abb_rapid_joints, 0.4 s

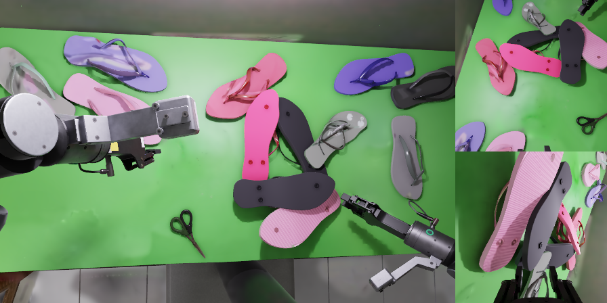R joints 52 86 -122 -113 -43 -1 -19, 234 -199 101, 45 64 -62, 44 44 78, 35. L joints -56 81 64 -111 -29 30 -65, 358 245 270, 8 -45 -89, -99 -17 0, 29. Camera 302 203 848, 7 -15 -99, -1 -99 15
T_ROB_R: MoveAbsJ [52.4,85.6,-121.9,-113.3,-42.7,-1.5,-18.8], vmax, fine, tool0;
T_ROB_R: g_MoveTo 35.5;
T_ROB_L: MoveAbsJ [-56.2,81.0,64.1,-110.7,-28.9,30.3,-65.3], vmax, fine, tool0;
T_ROB_L: g_MoveTo 28.7;

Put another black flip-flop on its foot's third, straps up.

T_ROB_R: MoveAbsJ [51.1,77.4,-122.1,-108.2,-39.4,2.1,-19.6], vmax, fine, tool0;
T_ROB_R: g_MoveTo 36.7;
T_ROB_L: MoveAbsJ [-56.2,80.9,64.1,-110.7,-29.0,30.4,-65.2], vmax, fine, tool0;
T_ROB_L: g_MoveTo 30.0;
